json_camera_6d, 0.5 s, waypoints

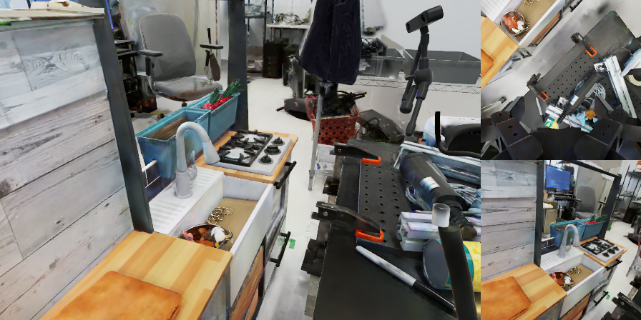R 209 -265 463, 0 90 44, 91 -18 38, 85. Camera 587, 0 -89 -45
{"arm": {"position": [0.209, -0.265, 0.463], "rotation": [-0.422, -0.403, 0.812, 0.907, -0.184, 0.380], "gripper": 0.085}}

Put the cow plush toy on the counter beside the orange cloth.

{"arm": {"position": [0.166, -0.211, 0.496], "rotation": [0.024, -0.522, 0.853, 0.998, 0.060, 0.008], "gripper": 0.082}}
